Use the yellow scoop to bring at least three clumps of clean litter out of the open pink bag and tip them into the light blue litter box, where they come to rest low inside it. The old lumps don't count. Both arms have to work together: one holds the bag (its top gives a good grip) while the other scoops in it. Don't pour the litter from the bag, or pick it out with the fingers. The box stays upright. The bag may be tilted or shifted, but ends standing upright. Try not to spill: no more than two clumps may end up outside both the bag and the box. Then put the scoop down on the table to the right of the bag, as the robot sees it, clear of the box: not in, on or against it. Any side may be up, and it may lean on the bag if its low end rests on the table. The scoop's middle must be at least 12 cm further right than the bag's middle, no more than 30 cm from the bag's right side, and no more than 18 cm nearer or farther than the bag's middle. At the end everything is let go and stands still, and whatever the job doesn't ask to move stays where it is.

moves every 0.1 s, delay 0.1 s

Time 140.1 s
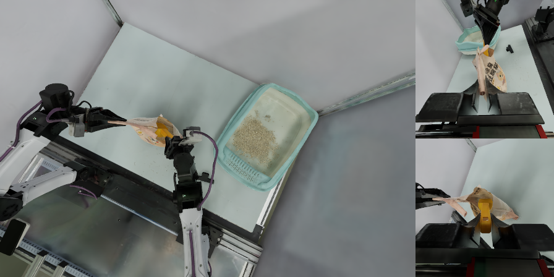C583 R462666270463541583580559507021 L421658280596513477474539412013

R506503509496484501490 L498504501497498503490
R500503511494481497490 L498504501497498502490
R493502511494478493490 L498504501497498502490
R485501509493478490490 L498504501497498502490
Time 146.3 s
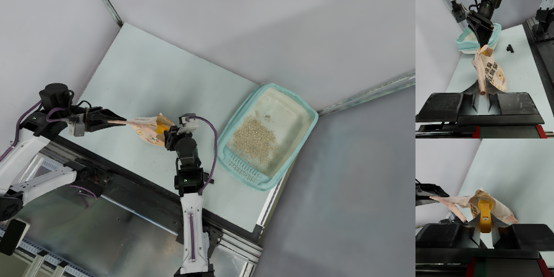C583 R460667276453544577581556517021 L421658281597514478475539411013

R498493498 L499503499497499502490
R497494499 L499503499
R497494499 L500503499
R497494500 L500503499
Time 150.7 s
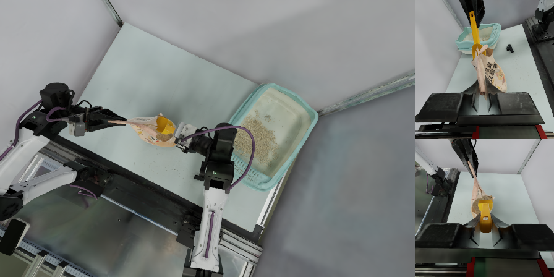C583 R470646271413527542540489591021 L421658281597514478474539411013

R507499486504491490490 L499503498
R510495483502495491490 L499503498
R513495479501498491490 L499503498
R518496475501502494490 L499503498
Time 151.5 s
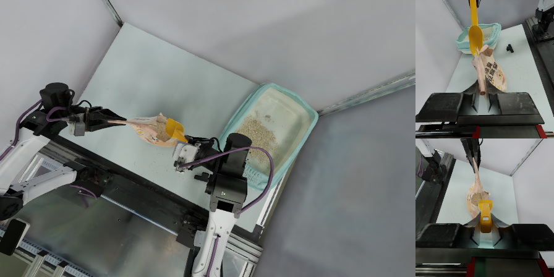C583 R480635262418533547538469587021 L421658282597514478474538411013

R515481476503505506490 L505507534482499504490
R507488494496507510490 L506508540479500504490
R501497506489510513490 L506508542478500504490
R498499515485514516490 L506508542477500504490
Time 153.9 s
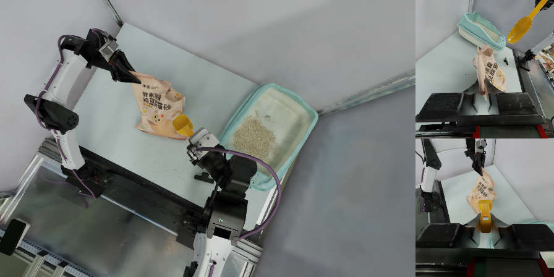C583 R487628265439531573576499564021 L429671329596509472477463410012

L499501499497500501490
hold
L502500497
L503499497
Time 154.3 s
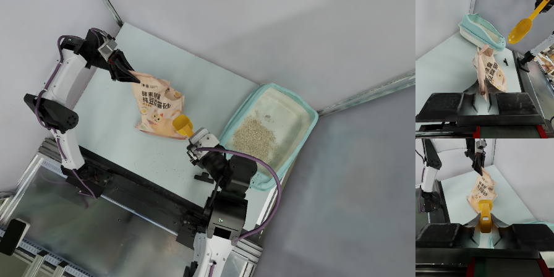C583 R487628265439531573576499564021 L428672330596508473478461411012

L503499496
L503499496
L503499496
L502496491503501500490
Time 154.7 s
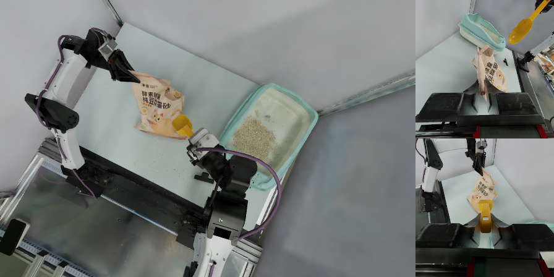C583 R486628265439531573576499565021 L428672330596508473478461411012

L501493485506501500490
L500488475511502499490
L502483466516503499490
L502481460520504499490
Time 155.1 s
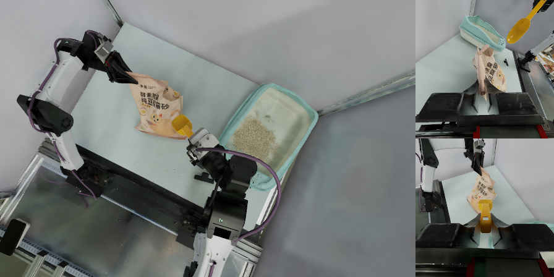C583 R486628265439531572576499565021 L426670327596507474478465409012

L503481456522504499490
L503483454523504499490
L501485454523504498490
L500489458522504498490
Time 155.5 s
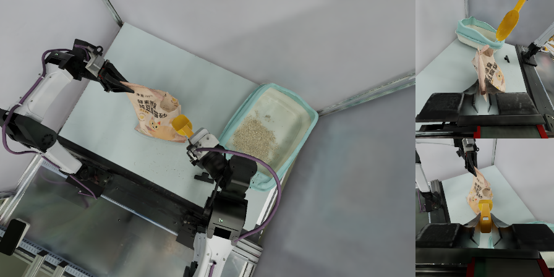C583 R486628265439531572576499565021 L425665314596509473475483405012

L499492462522504497490
L499494467519503497490
L499496471518503497490
L500497478514502498490
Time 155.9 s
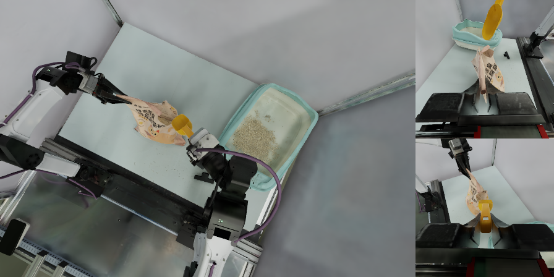C583 R486627265439531573576498565021 L424662302595511472472501404011

L501498485512502499490
L501498491509501500490
L502499495507501500490
L502499496506501500490
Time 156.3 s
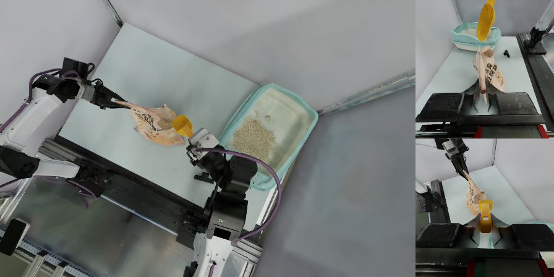C583 R486628265439531572576499565021 L424662298595511472471508405011

L502499496506501500490
L502499496506501500490
L503498496506501501490
L502498496506501501490
L502499496506501500490
L502499496506501501490
L503499496506501501490
L502498496506501501490
L502498496506501501490
L502498496506501501490
R497505505499497498490 L502498496506501501490
R494510510498494497490 L502498496506501501490
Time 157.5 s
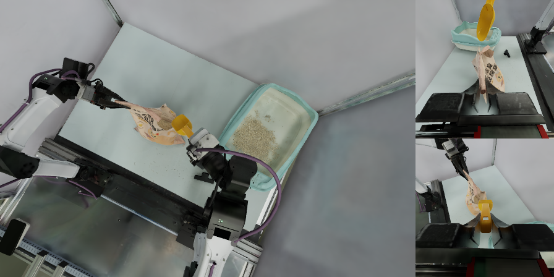C583 R486628265438531572576499565021 L424662298595511472471508405011

R490519518497488495490 L502498496505501501490
R485529523495483495490 L503498496505501501490
R481534524495480496490 L503498496505501501490
R480535522495478497490 L502498496505501501490
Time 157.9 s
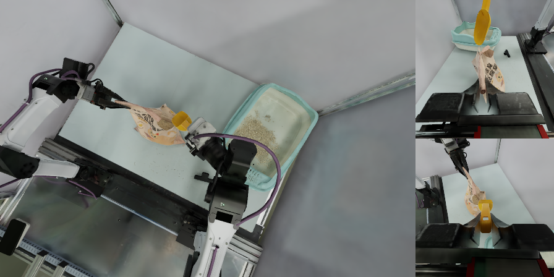C583 R485631272434535566570498571021 L424662298595511472471509405011

R480531518496479499490 L502499496505501501490
R480525515497480500490 L502499496505501501490
R480522510496483503490 L503498496505501501490
R480520508495485504490 L503499496505501501490
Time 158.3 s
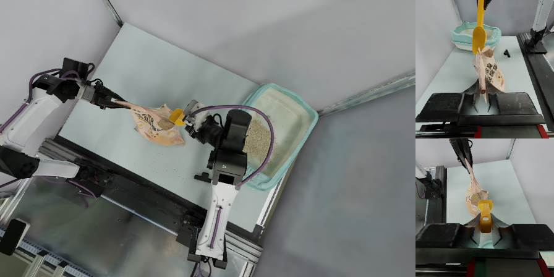C583 R481640281424539552556500583021 L424662298595511472471509405011

R482523507494488506490 L503498496505501501490
R484526508493489507490 L503498496505501501490
R486529507492493509490 L502499496505501501490
R487528508492496510490 L502498496505501501490
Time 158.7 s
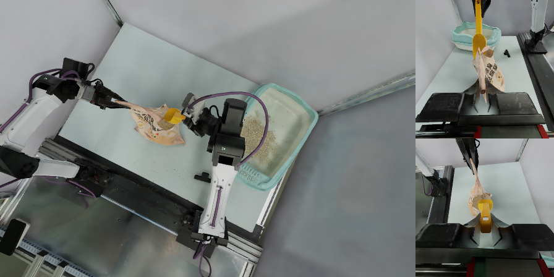C583 R477646285417536542547506588021 L424662298595511472471509405011

R488526505491501511490 L503498496505501501490
R490526503489505511490 L503499496505501501490
R491525502486510508490 L502499496505501501490
R491518504485514505490 L502498496505501501490
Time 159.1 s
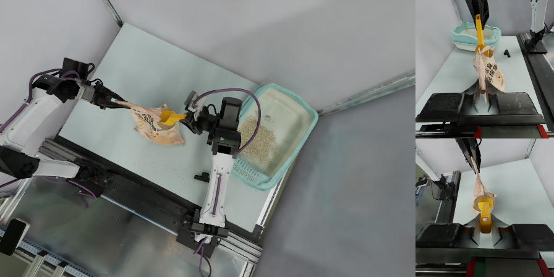C583 R474656286413531538545521587021 L424662298595511472471509405011

R489507507485516502490 L503499496505501501490
R487500507484518500490 L503498496505501501490
R488499507482519500490 L503499496505501501490
R490504505479521500490 L503498496505501501490
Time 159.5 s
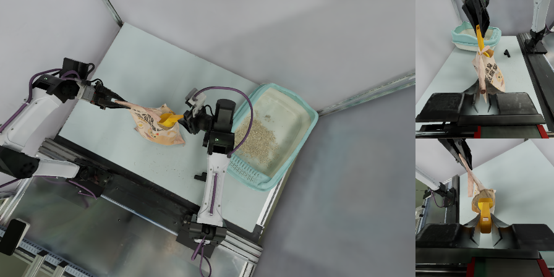C583 R471661288417535543555536575021 L424662298595511472471509405011

R493508505476522500490 L503499496505501501490
R494510504475523500490 L502498496505501501490
R496509504475522501490 L503498496505501501490
R497508504476521502490 L503499496505501501490
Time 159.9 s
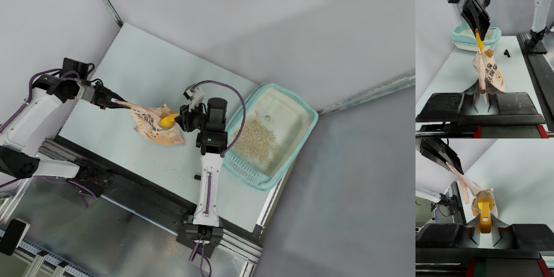C583 R469664289425545549566550556021 L424662298595511472471509405011

R499508505477520502490 L503499496505501501490
R499514505476519503490 L503498496505501501490
R499519504475518503490 L503499496505501501490
R499520503474517503490 L503498496505501501490
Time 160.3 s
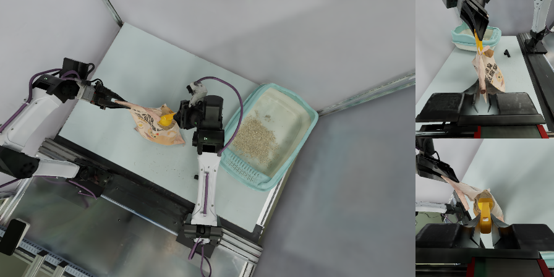C583 R468664291432552552572560534021 L424662298595511472471509405011

R500517501477515503490 L503498496505501501490
R500513500481513502490 L503499496505501501490
R499511498486509501490 L502499496505500501490
R499509498491506500490 L502498496505500501490
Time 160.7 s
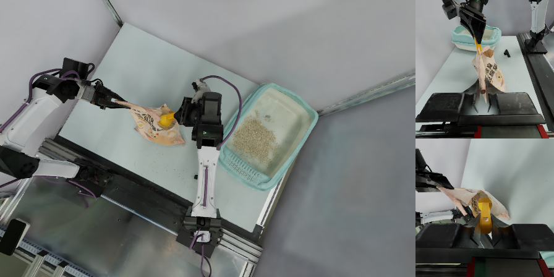C583 R469667292437559550573567513021 L424662298595511472471509405011

R498507499494504500490 L503499496505501501490
R498507499496502499490 L503499496505501501490
R498507499496502499490 L503499496505501501490
R498507499497501499490 L503498496505501501490
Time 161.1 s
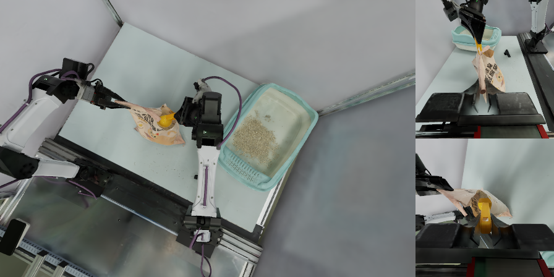C583 R469667292437561549573568508021 L423662298595511472471509405011

R498506500 L503499496504501501490
R498504500 L503499496504501501490
R499503500 L503499496505501501490
L503499496505501501490
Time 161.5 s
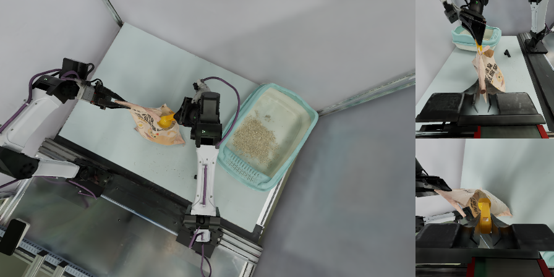C583 R468669291438562548573568506021 L423662298595511472471509405011

L503499496505501501490
L503498496504501501490
L503499496504501501490
R499500499499499499490 L503499496505501501490
R498501499498498498490 L503498496505501501490
R496502498496496495490 L503499496504501501490
R495503497495494494490 L503499496504501501490
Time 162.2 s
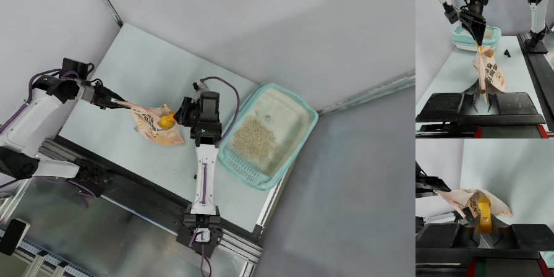C583 R468669292439563547573568505021 L423662298595511472471509405011

R494504495496493492490 L503498496505501501490
R494506492495494491490 L503498496505501501490
R495506490496496491490 L503499496505501501490
R495504491498497491490 L503499496504501501490
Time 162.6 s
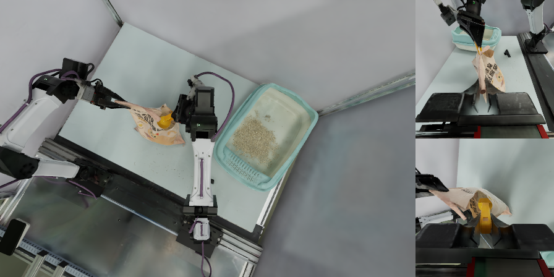C583 R465670292440568542577564506021 L423662298595511472471509405011

R496502491500498492490 L503499496504501501490
R497500494502499492490 L503498496505501501490
R497497495504499492490 L503499496505501501490
R497495495504499492490 L503499496505501501490
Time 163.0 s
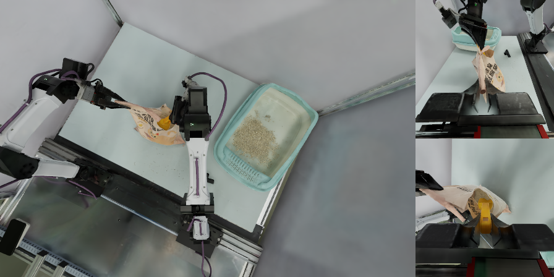C583 R463671291444573540581559505021 L423662298595511472471509405011

R498495495504499492490 L503499496504501501490
R498495496504499492490 L503499496504501501490
R501496496503500494490 L503499496504501501490
R503497497503500495490 L503499496505501501490
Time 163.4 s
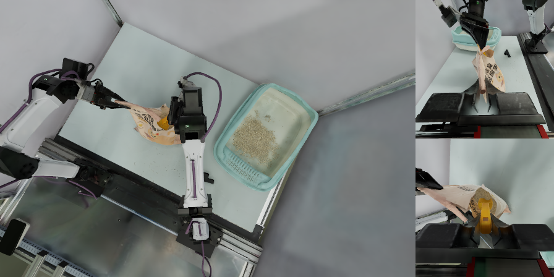C583 R461671290447574541583556507021 L423662298595511472471509405011

R503497497503500495490 L503499496504501501490
R504497497502500496490 L503498496504501501490
R504497497502500496490 L503498496505501501490
R504498498502500496490 L503499496505501501490
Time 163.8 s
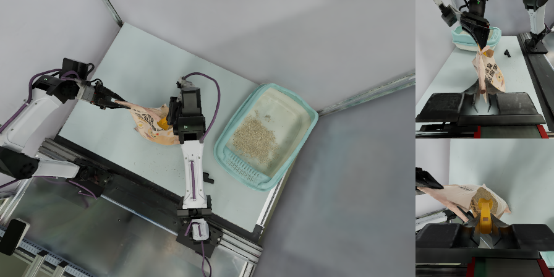C583 R461670290448575541583555507021 L423662298595511472471509405011

R505498498502500497490 L503499496504501501490
R504499499 L503499496504501501490
R504500499 L503498496504501501490
R503500499 L503498496505501501490
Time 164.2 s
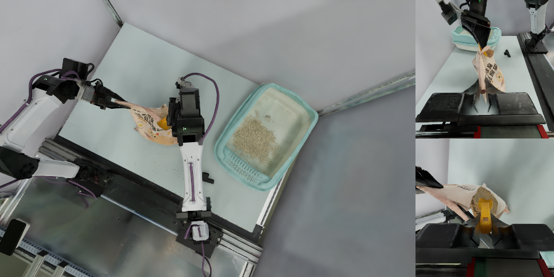C583 R461670289449575543585553508021 L423662298595511472471509405011

R502501500 L503498496505501501490
R502501500 L503499496504501501490
R502501500 L503499496504501501490
L503499496504501501490
L503498496504501501490
R500502499 L503499496505501501490
R501502499500501501490 L503499496505501501490
R501503498501503501490 L503499496504501501490
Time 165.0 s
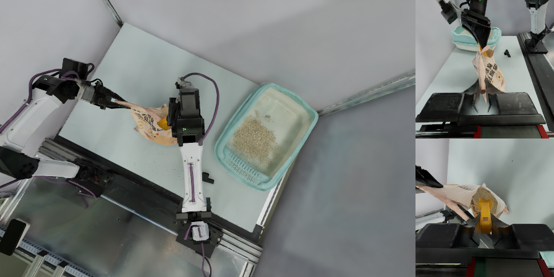C583 R461670289449575543585552509021 L423662298595511472471509405011

R501504497502505502490 L503498496504501501490
R499503497502507500490 L503499496505501501490
R496502498502508498490 L503499496504501501490
R493500498501509496490 L503498496504501501490
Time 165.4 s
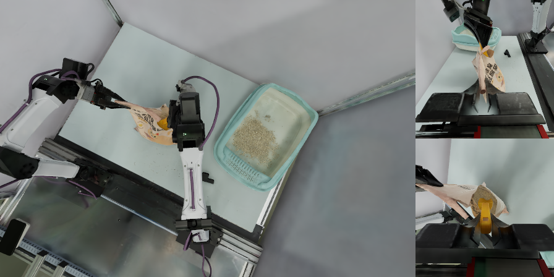C583 R462669288451573547585552509021 L423662298595511472471509405011

R492499499502510495490 L503498496504501501490
R492500499502511495490 L503499496505501501490
R494502499502511497490 L503498496505501501490
R497505500502511501490 L503499496504501501490
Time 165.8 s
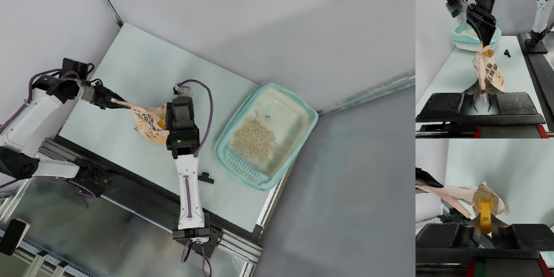C583 R460668287458574552588546505021 L423662298595511472471509405011

R500507500502511504490 L503498496504501501490
R502509501502511506490 L503499496504501501490
R502510501503510508490 L503499496505501501490
R502510502502510508490 L503499496504501501490
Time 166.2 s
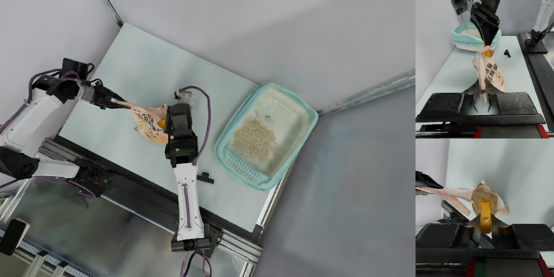C583 R461668285462572558588547501021 L423662298595511472471509405011

R501510503502510508490 L503499496504501501490
R499508505500510507490 L503498496504501501490
R498507505500511506490 L503498496505501501490
R497506506499511504490 L502499497504500501490
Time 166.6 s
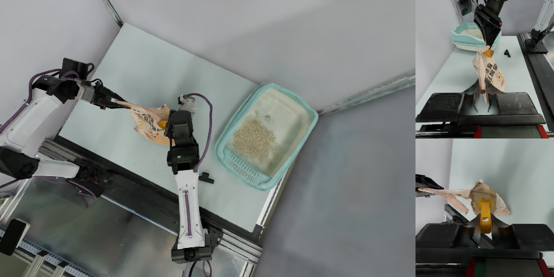C583 R461669283463568563586550496021 L423662298595511472471509405011

R496506506500511503490 L501499498504500501490
R496505506500511502490 L501499498504500501490
R495505506500512502490 L502499497504500501490
R495504505500512502490 L502499497504501501490
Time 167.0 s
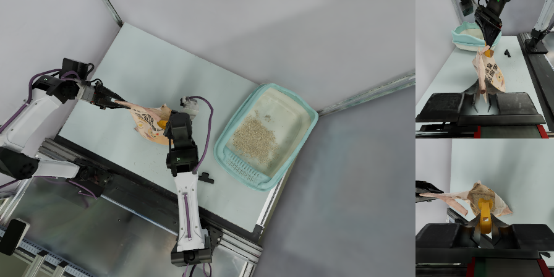C583 R461670283467568566585551489021 L423662298595511472471510405011

R495505505500512502490 L502499497504500501490
R495505506501510502490 L501499497504500501490
R495505507501507502490 L502499497504500501490
R496505509501505502490 L502499497504500501490
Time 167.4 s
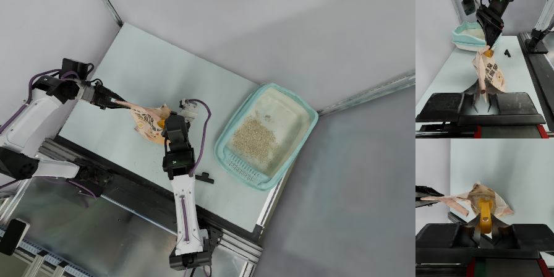C583 R460670283472568568584551484021 L423662298595511472471510405011

R496505509501503502490 L502499497504501501490
R496505509501502502490 L501499498504500501490
R495505508501502503490 L501499498504500501490
R495505508501502503490 L502499497504500501490
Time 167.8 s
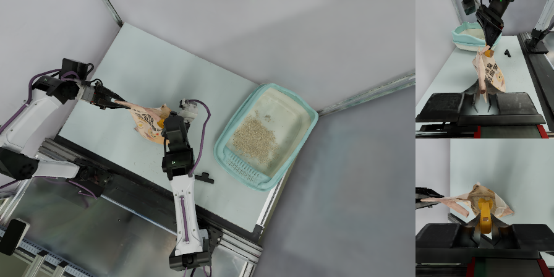C583 R461670283473568568584551483021 L423662298595511472471510405011

R495505508501502503490 L502499497504501501490
R495505508500502503490 L502499497504501501490
R495505507500502503490 L501499498504500501490
R495505507 L502499497504501501490
R496504506 L502499497504501501490
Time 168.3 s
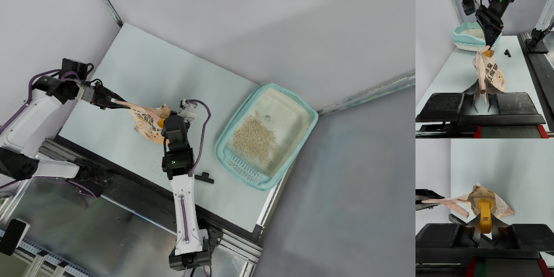C583 R460670284473567569583552482021 L423662298595511472471510405011

R497504504 L502499497504501501490
R500503502 L502499497504500501490
R501503501 L502499498503500501490
R501503500 L502499498504500501490
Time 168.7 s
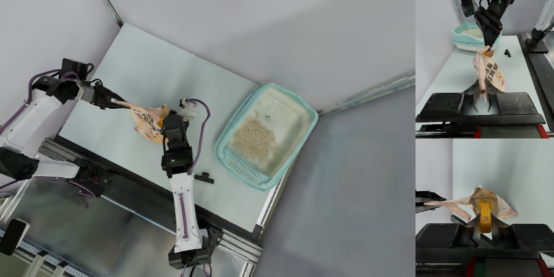C583 R459670285472566570582554481022 L423662298595511472471510405011

R501503500 L502499498504500501490
R501503499 L502499497503501501490
R501503499 L502499498503501501490
R501502498 L502499498504500501490
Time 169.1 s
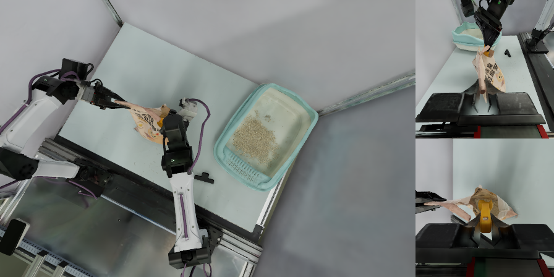C583 R459670285472566570582554482021 L423662298595511472471510405012

R501503498 L502499498503500501490
R501502498 L502499498503501501490
R501502498 L502499498503500501490
R502503499 L502499497503501501490
R502503499501500500490 L502499497503501501490
R502501500502499500490 L502499498503500501490
R502499501 L502499498503500501490
R503495501502499498490 L502499498503500501490
